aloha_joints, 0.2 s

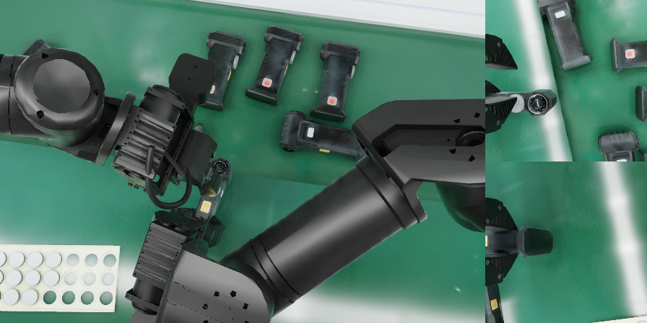R joints -82 -1 119 -124 33 56 88, 258 89 69, 34 -7 -94, 21 98 0, 28. L joints 75 131 61 -127 162 21 67, 312 108 115, 0 0 -100, -22 -98 0, 36. Camera 157 6 810, 27 4 -96, 14 -99 0
[1.305, 2.289, 1.057, -2.223, 2.832, 0.365, 1.166, 0.34, -1.433, -0.026, 2.081, -2.167, 0.584, 0.975, 1.531, 0.26]

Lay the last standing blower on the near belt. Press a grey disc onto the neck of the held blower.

[1.235, 2.126, 1.027, -2.185, 2.801, 0.560, 1.148, 0.34, -1.463, -0.075, 2.047, -2.230, 0.588, 0.966, 1.554, 0.00]
